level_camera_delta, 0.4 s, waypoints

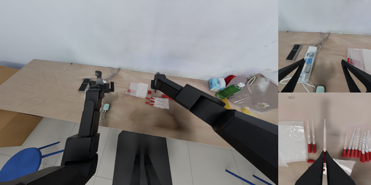R 141 585 371, 2 99 11, 99 0 -13, 5. L -247 446 335, -9 54 84, 99 13 2, 99. Base. Camera 643, -1 87 50, 100 1 0

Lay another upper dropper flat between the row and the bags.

R480532504499500497497 L500500500500500500500
